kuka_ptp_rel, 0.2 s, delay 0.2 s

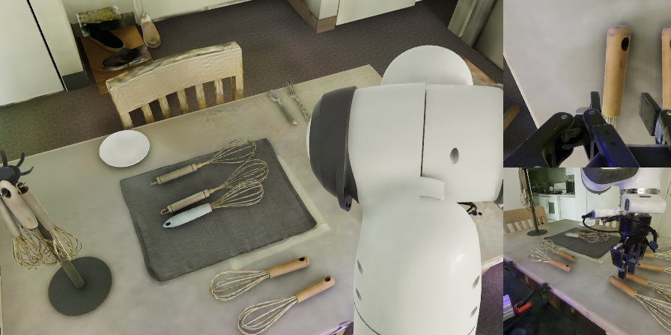R joints 0 21 -40 -138 15 151 53, 345 -339 72, -11 -4 -99, 95 -29 -10, 41. Camera -28 204 958, 59 -24 -77, -37 -93 0

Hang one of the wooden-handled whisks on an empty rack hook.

PTP_REL {A1 -0.57, A2 1.15, A3 0.60, A4 0.55, A5 0.52, A6 0.09, A7 -0.46}
GRIP(40.7)
